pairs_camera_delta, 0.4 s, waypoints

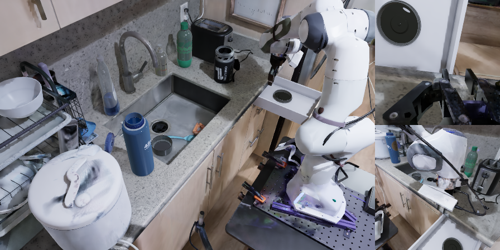R 439 -228 1493, -2 71 70, -47 61 -64, 31. Camera 1095, 0 -70 -71

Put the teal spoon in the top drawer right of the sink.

position x=-142 y=+59 z=-83 rotation rx=+0.2 ry=-5.9 rz=-7.5 grip=-1
